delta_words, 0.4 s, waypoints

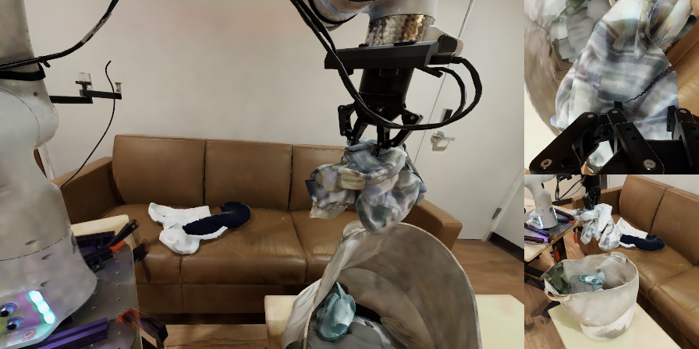R 205 101 391, 0 100 3, -66 -2 75, 41. Camera 722, 3 36 93, 100 -7 0

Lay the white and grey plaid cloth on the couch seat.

R left 25 down 2 away 135 tipaway 2 ccw 1 tipright 3 close 39
